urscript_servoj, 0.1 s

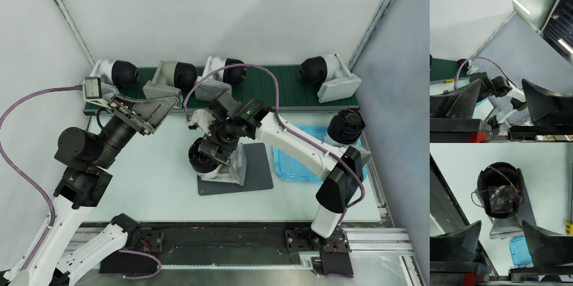R joints 48 101 97 -60 -10 -22, 247 8 194, 16 45 -88, 96 -29 3, 85. L joints -29 43 61 3 13 -55, 200 123 499, 69 -63 35, -63 -28 73, 86. Camera -175 8 951, 51 2 -86, 1 -100 -2
servoj([0.8458, 1.7596, 1.6994, -1.0397, -0.1815, -0.3798]) # right
rq_move(3) # right
servoj([-0.5116, 0.7500, 1.0618, 0.0502, 0.2195, -0.9648]) # left
rq_move(2) # left

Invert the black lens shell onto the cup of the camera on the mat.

servoj([0.8345, 1.7815, 1.7216, -1.0174, -0.2336, -0.4139]) # right
rq_move(0) # right
servoj([-0.5190, 0.7612, 1.0558, 0.0619, 0.2288, -0.9661]) # left
rq_move(0) # left
